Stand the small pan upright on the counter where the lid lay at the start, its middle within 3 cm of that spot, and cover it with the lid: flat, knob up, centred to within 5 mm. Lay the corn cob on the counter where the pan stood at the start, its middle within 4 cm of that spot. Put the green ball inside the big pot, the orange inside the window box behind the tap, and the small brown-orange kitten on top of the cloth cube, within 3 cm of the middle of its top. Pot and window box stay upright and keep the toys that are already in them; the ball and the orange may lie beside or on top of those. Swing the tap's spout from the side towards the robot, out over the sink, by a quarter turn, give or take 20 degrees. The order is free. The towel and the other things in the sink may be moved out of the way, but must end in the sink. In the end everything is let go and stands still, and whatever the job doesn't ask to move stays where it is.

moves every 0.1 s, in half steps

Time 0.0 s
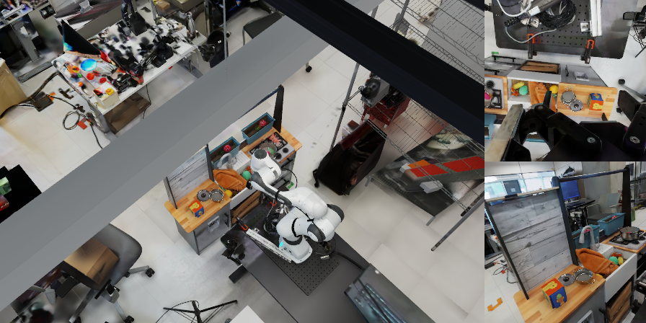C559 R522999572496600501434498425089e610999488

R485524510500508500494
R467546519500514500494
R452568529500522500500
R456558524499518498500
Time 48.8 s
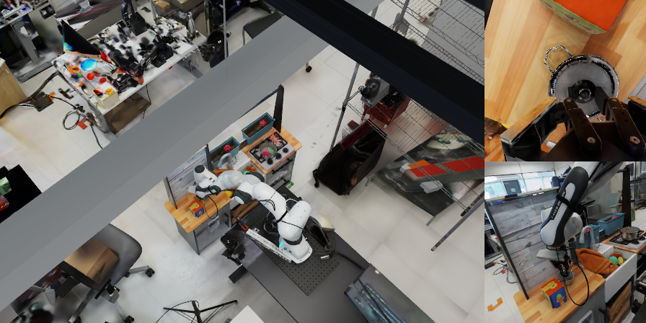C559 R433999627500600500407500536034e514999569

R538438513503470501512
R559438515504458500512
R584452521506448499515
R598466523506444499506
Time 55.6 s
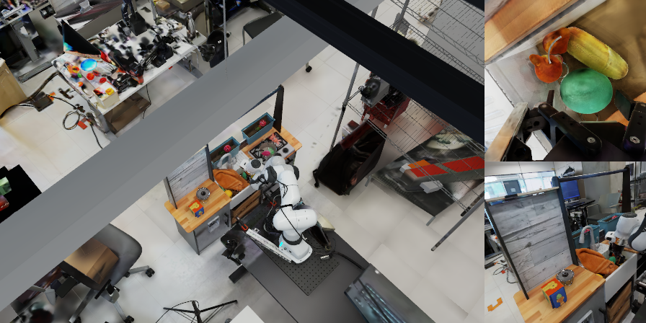C559 R511999679482595527519531407082e564999601

R500512504
R501508502
R503506501
R503504501
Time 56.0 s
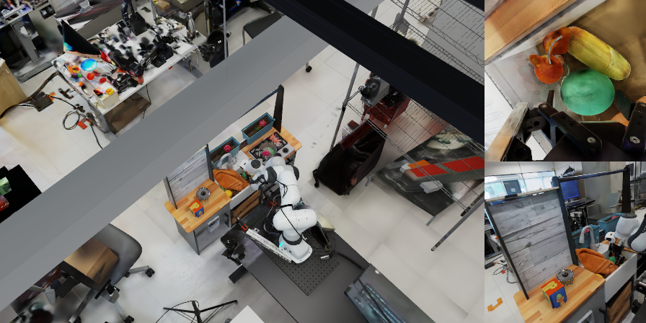C559 R511999679483595528519531407082e564999601

R503504501498502496460
R502504499498500496460
R500504500499500498460
R499502498499500498460
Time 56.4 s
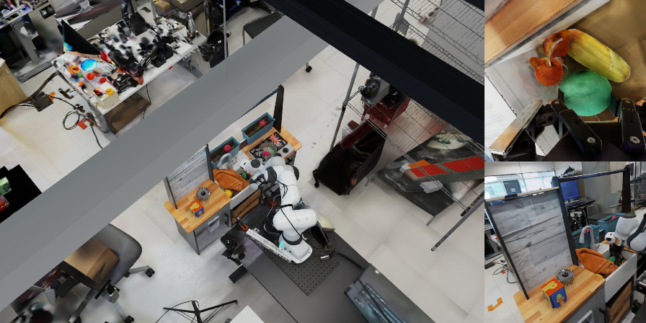C559 R511999680484595527519530406059e564999601

R497502499500500500460
R497502499500500500460
R499502498500500500460
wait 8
R504476498
R504452496
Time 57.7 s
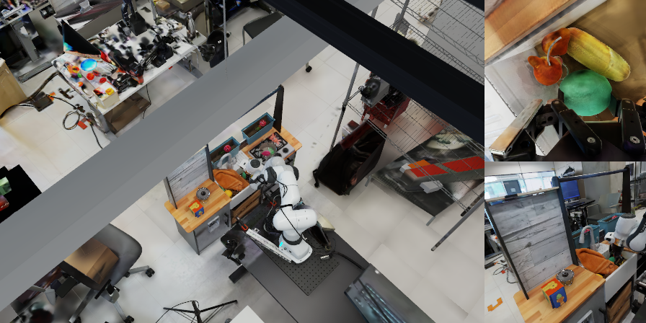C559 R511999680484595527519530406059e564999601

R506428495
R510408488
R513396480
R518392473
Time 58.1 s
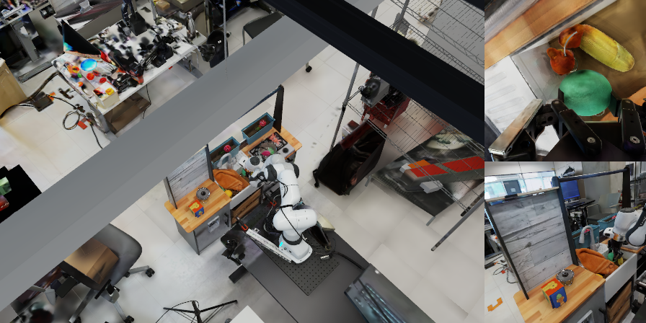C559 R510999681483595528520531407059e564999602

R522416471
R521442470
R522464471
R518478473
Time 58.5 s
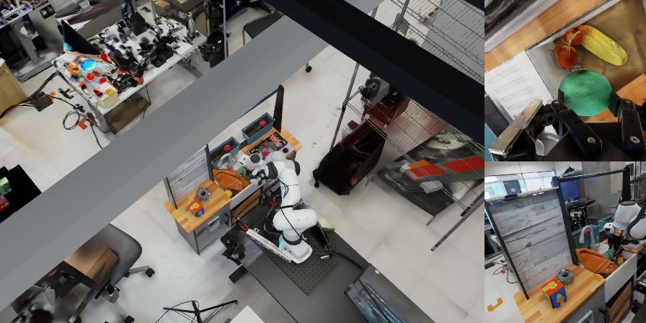C559 R510999680484595527520530407059e564999602

R515482477
R513482482
R513482485
R508486485
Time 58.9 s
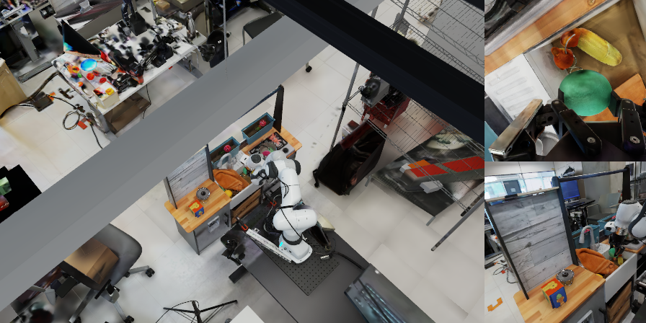C559 R512999679484595527519530406059e565999602

R505494487
R500500491
R498504496
R498504501
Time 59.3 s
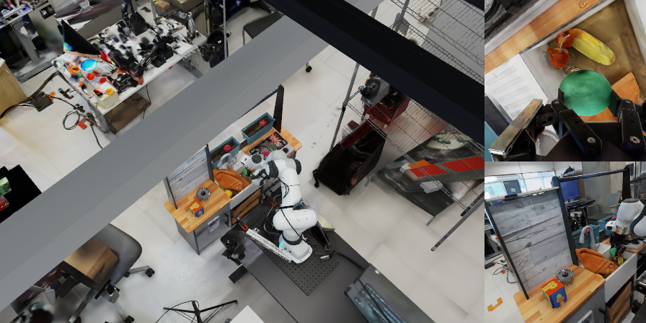C559 R513999677484595526519529406059e565999601

R497504504
R498504505
R498504505
R498504505
R498504505
R498504505
R498504505
R496504506
R496504506
R498504505
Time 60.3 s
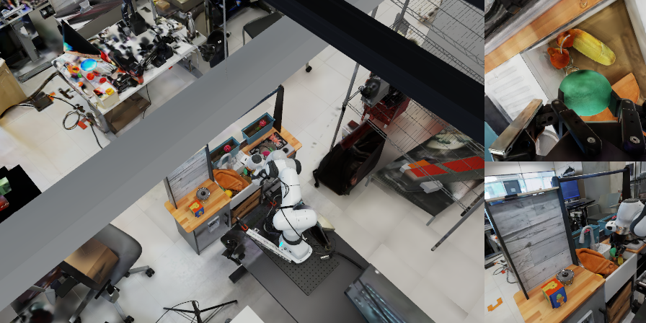C559 R513999677484595527519529406059e565999601

R497504504
R496504502
hold
hold
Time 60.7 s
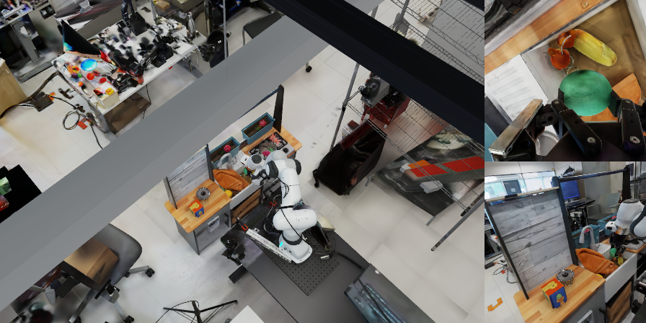C559 R513999678484595527519530406059e565999601

hold
hold
hold
R513458513497506499490
R531418527496512500490
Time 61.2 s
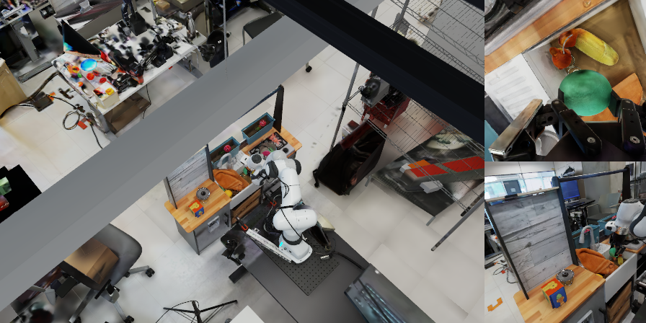C559 R512999679483595527518530406059e566999601

R551382539491518500490
R568362542487522497490
R575360534483522497490
R575368521480522496490
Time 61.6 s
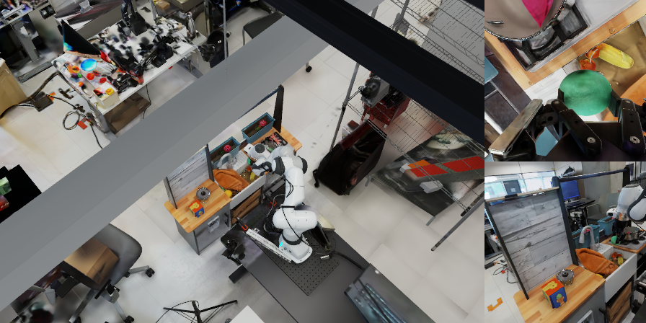C559 R520999691486595528506529405059e574999601

R572386511479524497490
R569400508479526497490
R569420508477528498490
R568436515477530498490
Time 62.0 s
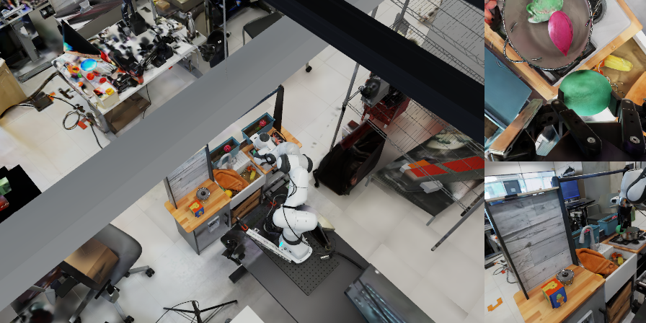C559 R531999698490597523491522403059e580999599

R549456509481522498490
R549472518481526498490
R551484526479530499490
R555492535479536499490
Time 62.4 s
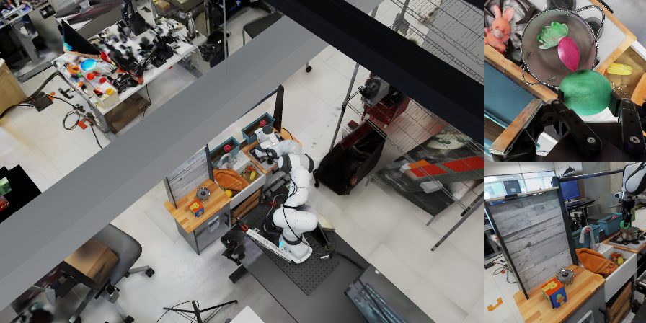C559 R540999703495598518478516404059e582999598

R557498548481536498490
R548514552484532499490
R537524553487526500490
R518538549489516501490
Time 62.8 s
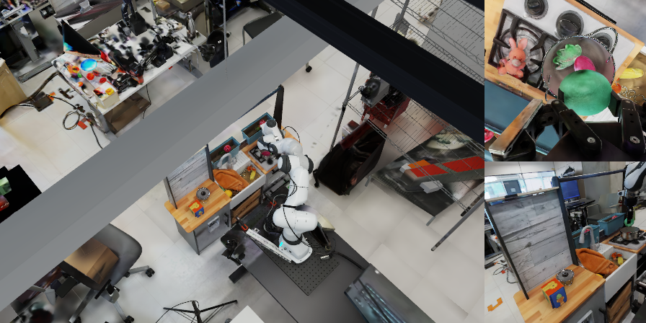C559 R549999710499599513464512408059e582999600

R503548543492510502490
R494540528492504502490
R490540521494502501490
R491536513494500501490
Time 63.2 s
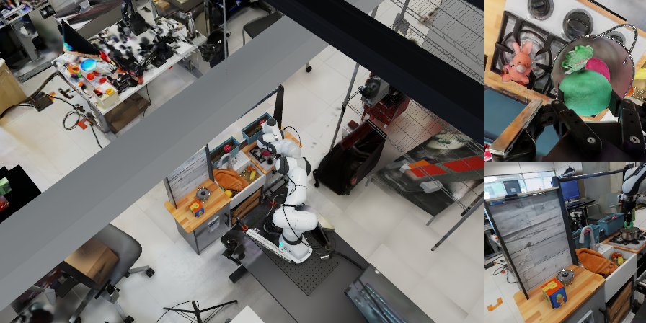C559 R550999715499599512460511409059e580999602

R493528508495498503490
R493526504495498503490
R496522500495498503490
R495522498495498503490
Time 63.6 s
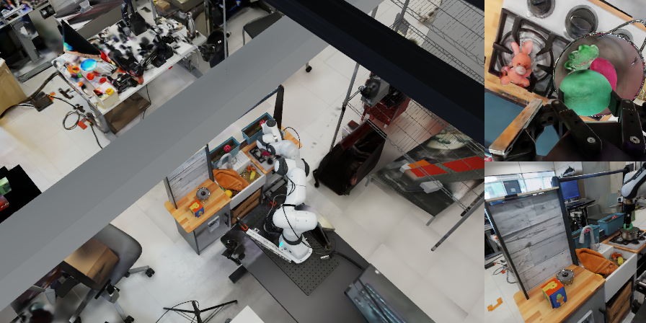C559 R550999717499599512459511409059e578999603

R494514496494496501490
R493514495494496501490
R492514493492496502490
R492514493493496504490
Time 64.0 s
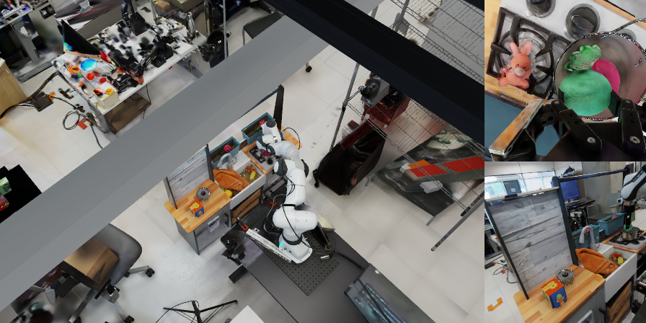C559 R550999717500599512459511409059e578999603

R494514492493496504490
R494512492495496503490
R494508492495496503490
R492504493495496503490
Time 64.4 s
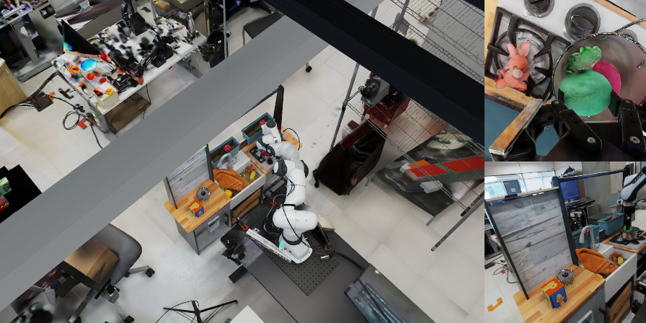C559 R550999717499599512459511409059e578999603

R492500493495496503490
R492500493495496503490
R491500491495496503490
R494500492494498501490
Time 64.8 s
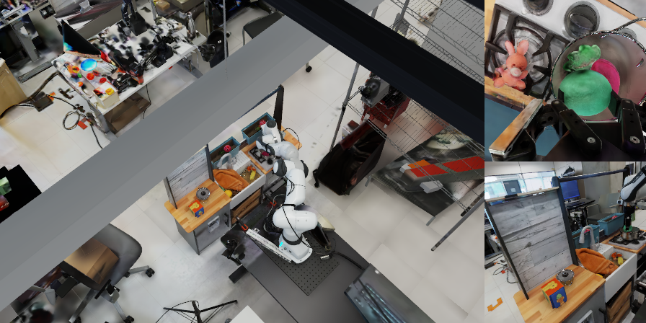C559 R550999717498599511460509409059e577999603

R497500495
hold
hold
hold
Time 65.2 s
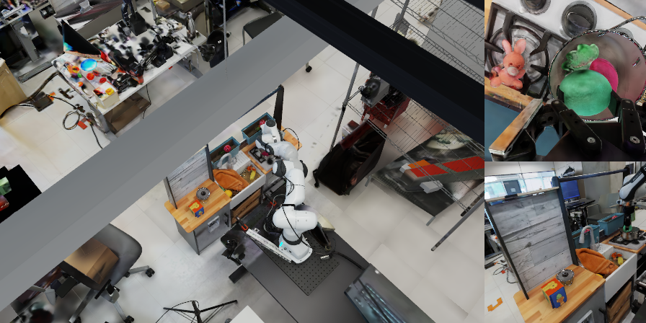C559 R549999716498600509461508408059e576999603

hold
hold
hold
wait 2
R499500498500500500514
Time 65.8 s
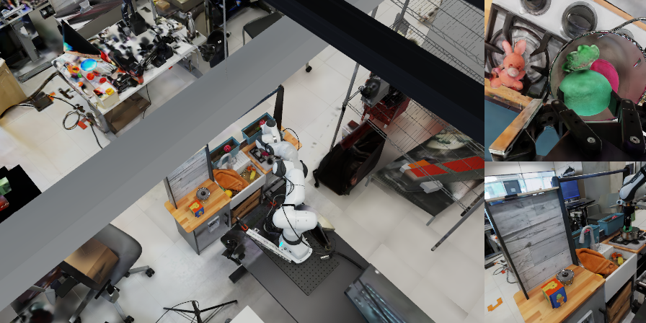C559 R549999716498600509460508408059e576999603

R499498498500500500513
R499498498500500500513
R499498498500500500506
R496470497500502500500
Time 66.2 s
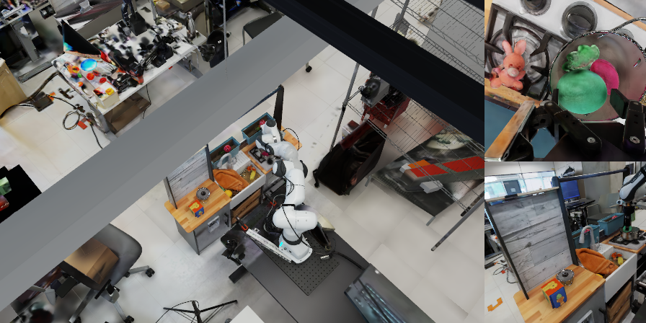C559 R549999716498600509460508408072e576999603

R495442494500506500500
R478422495500520500494
R462414490498536501495
R446432473496546500492
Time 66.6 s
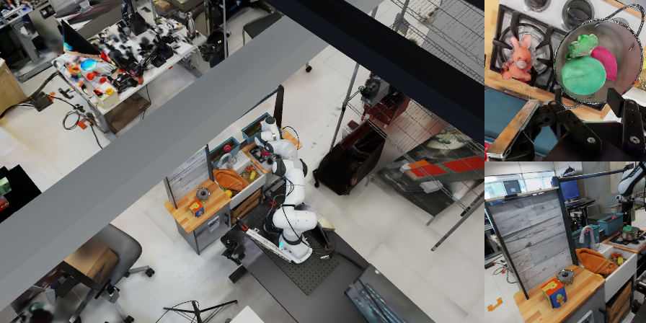C559 R546999719498599511451508413065e575999603

R441456458496550500500
R444484441495552498492
R449502429495554498500
R452514421497554499494
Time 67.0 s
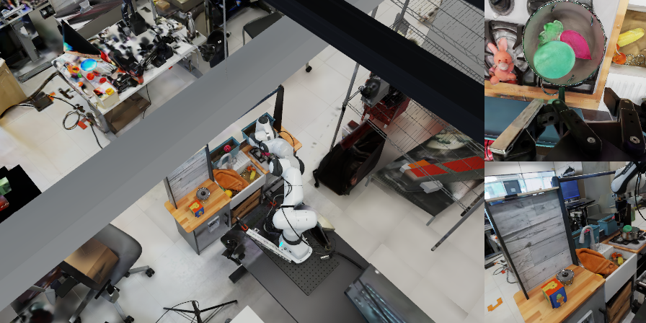C559 R535999713499600508431506427057e570999602

R453518418499556498500
R472510434499540498500
R473514433500540500500
R474516430502544499500
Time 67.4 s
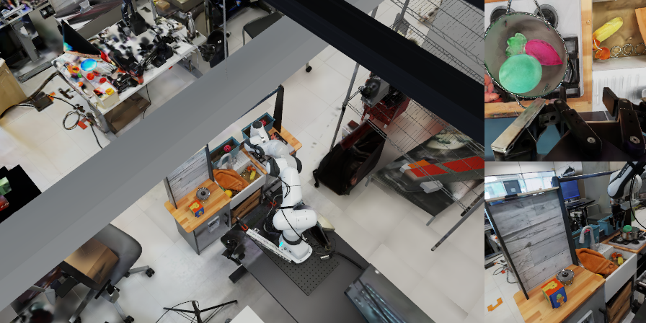C559 R528999705501600507417505444054e565999600

R473528424502550499495
R471538419502552499495
R475546419502554499495
R481550422502554499500
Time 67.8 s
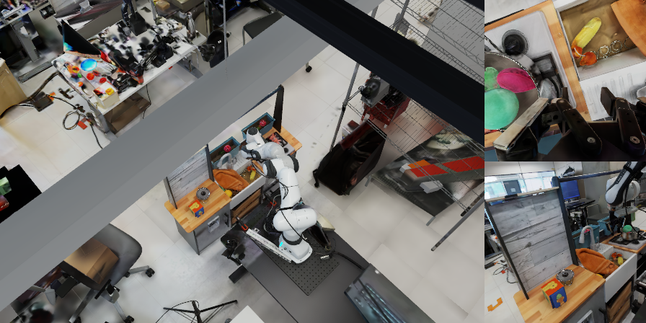C559 R522999696503600507406505466049e560999599

R494556429503554501500
R501562435503556501500
R508570440503556501500
R513580445503554501500
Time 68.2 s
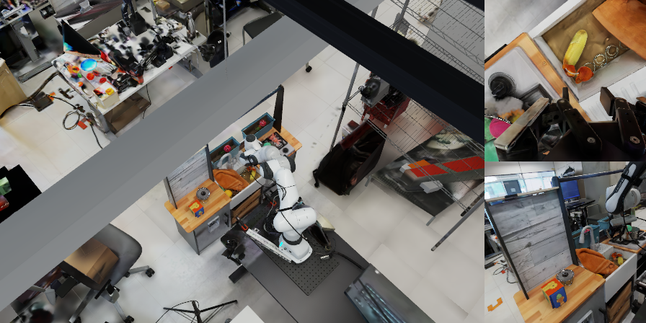C559 R521999687505600506400505492048e555999598

R511560459503540501500
R511566463503538501500
R510564466503538501500
R508556471504534500500
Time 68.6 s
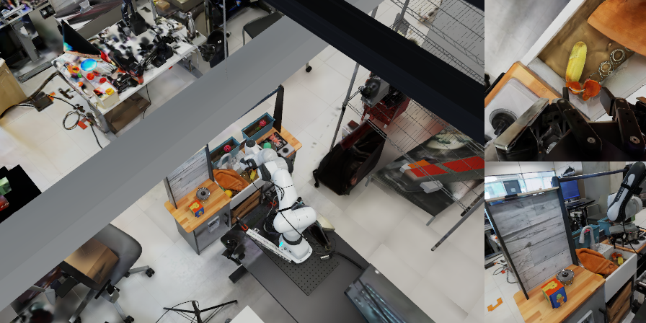C559 R523999682506600505401506511048e553999598

R506558477504526500500
R505554482503520501500
R503548487503516501500
R504542494504512503500
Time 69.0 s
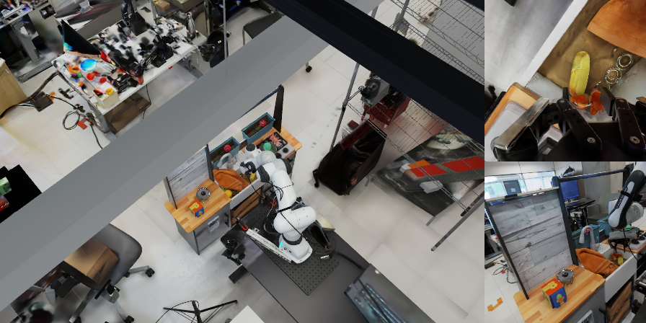C559 R523999679507600504402506520048e551999598

R502538499505510502500
R500532500505508502500
R498530501503508501500
R496528502503508501500
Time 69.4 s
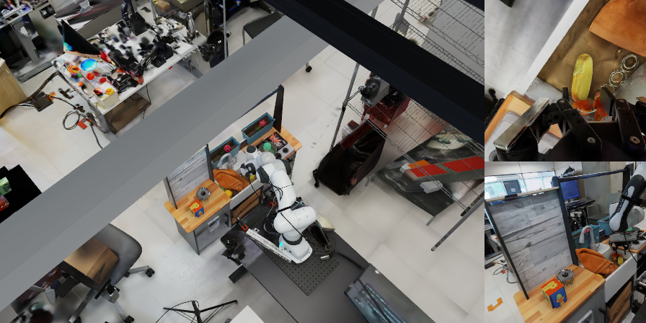C559 R524999679507600505403505522048e551999598

R496528502503508501500
R498528501503508501500
R498522501503506501500
R498516501
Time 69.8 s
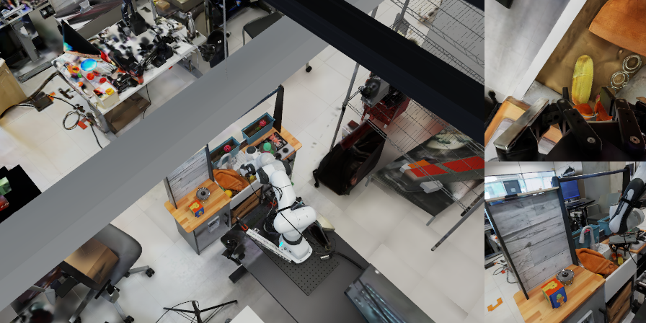C559 R524999679507600504403505524048e551999598

R498510501
R498508501
R498508501
R498508501
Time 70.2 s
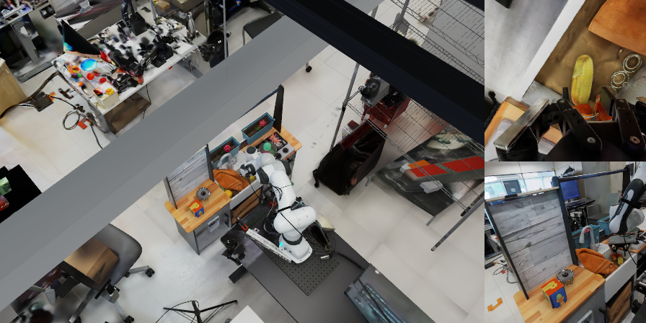C559 R524999679506600505403505525048e551999598

R499508498
R499506498
hold
hold
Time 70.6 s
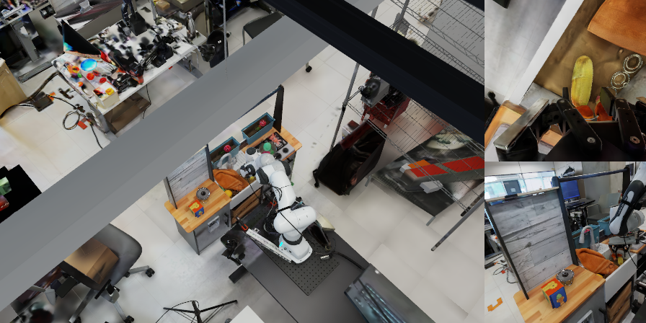C559 R524999679506600506403505526048e550999598

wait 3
R501510502
R500524504
R498536505
R499544507
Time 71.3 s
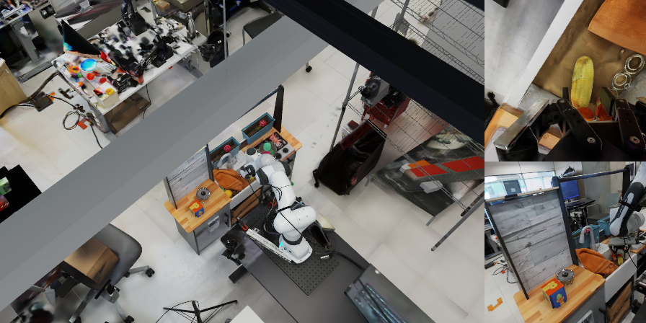C559 R524999679506600506404505526048e550999598

R499544507
R499540507
R499534507
R499530507
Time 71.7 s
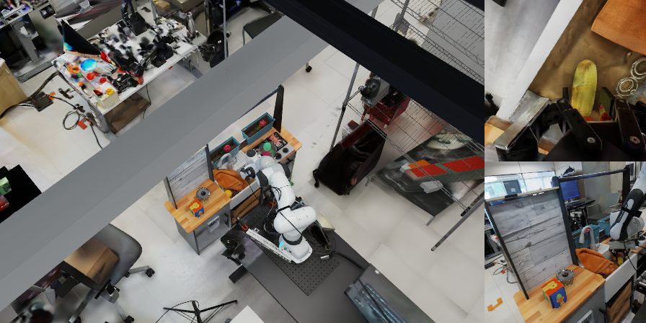C559 R524999679506600506403505526048e550999598

R499526507
R501522506
R501518506
R502514504
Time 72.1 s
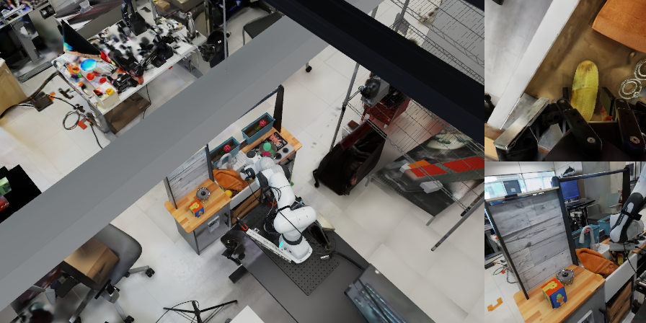C559 R524999680506600507403504526048e551999597

R502510504
R501506502
R503504501497500499460
R502502499497500499460
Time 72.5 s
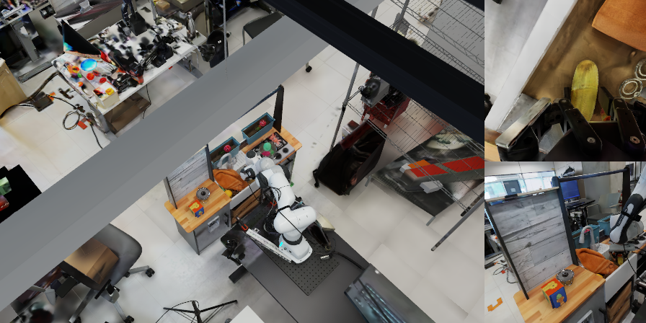C559 R524999680506600507404504526039e551999597

R504502498497500499460
R504502498497500499465
R504502498497500499467
R501502497497500499467
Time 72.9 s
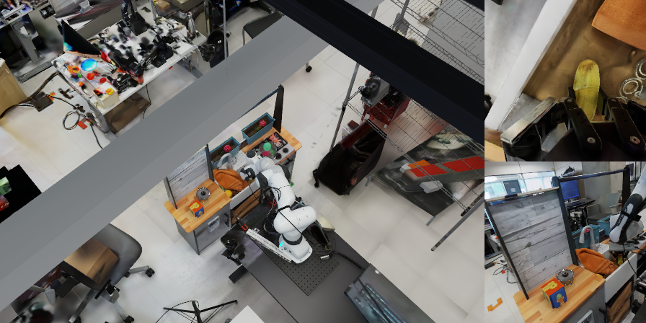C559 R524999680506600506404504526033e551999597

R501502497499500498467
hold
hold
hold
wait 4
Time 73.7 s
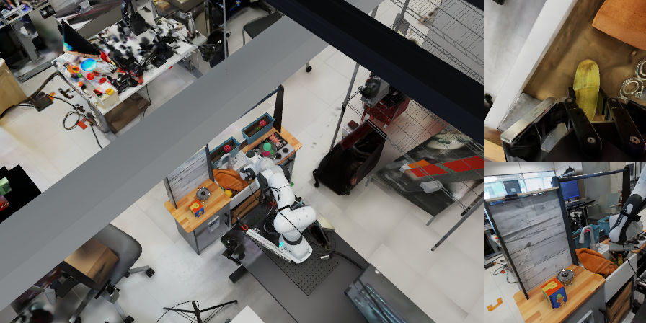C559 R524999680507600506404505526033e550999597

hold
R494498487
R488494479
R480486470
R475480459
R476460456
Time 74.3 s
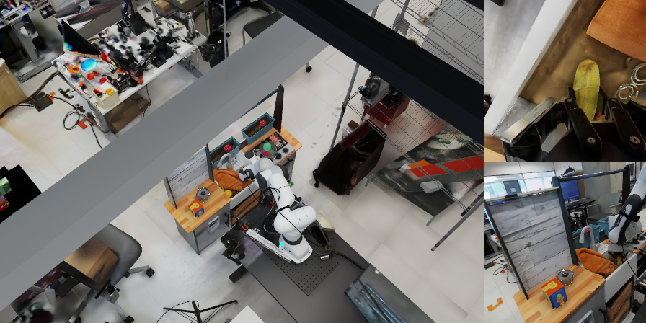C559 R521999678507600506403506525033e549999597

R480442459
R488420466
R492404475
R496394475
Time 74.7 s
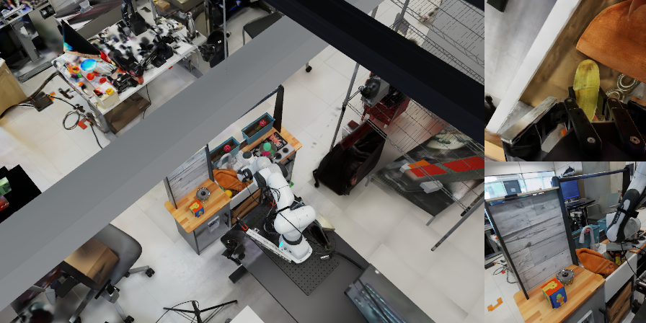C559 R518999675508600506403506525033e546999596

R496392475
R500416473
R501440475
R505460478
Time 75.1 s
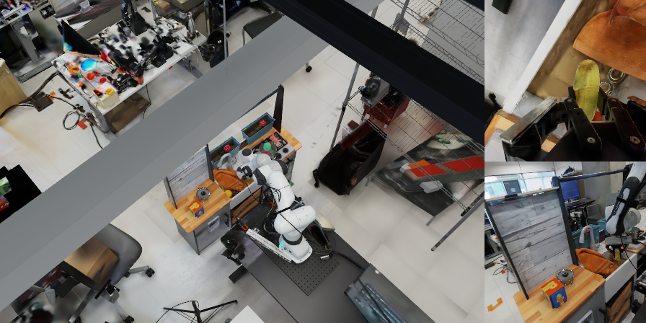C559 R517999674508600505403506526033e545999595

R505474482
R503478487
R500476491
R501478488
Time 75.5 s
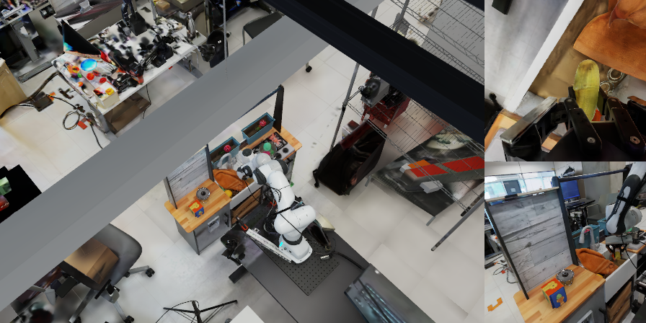C559 R517999673507600506404505526033e545999595

R503484487
R505494487
R504500491
R503506496
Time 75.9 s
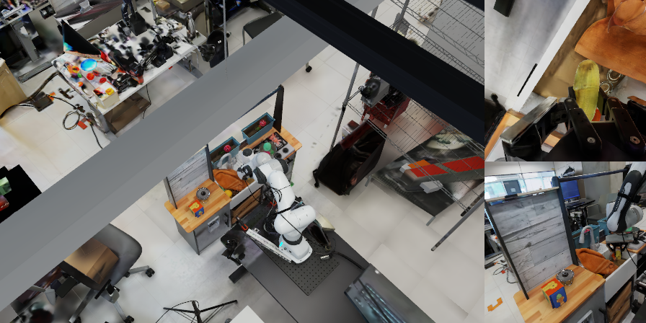C559 R518999671507600506404505527033e545999595

R501506502
R498506505
R498504505
R498504505
R498504505
R498504505
R498504505
R498504505
R498504505
R498504505
R498504505
R498504505
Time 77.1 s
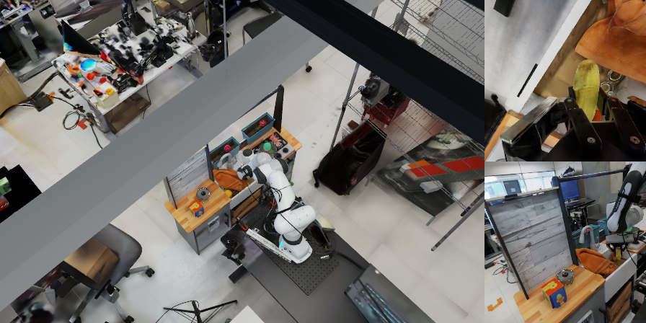C559 R518999671507600506404505527033e545999595

R499504503
hold
hold
hold
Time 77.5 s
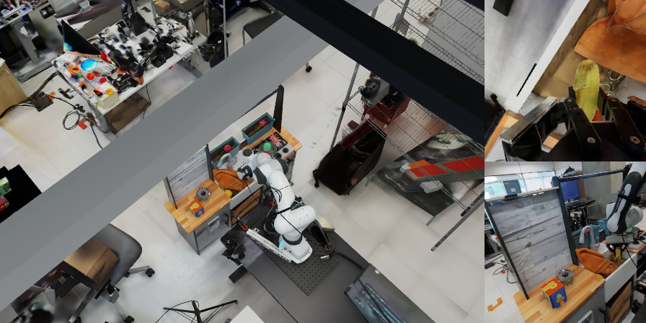C559 R518999672507600506404505526033e545999595

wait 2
R475468477503488505490
R447436452508474512490
R429426435509470513490
R426422414505472511490
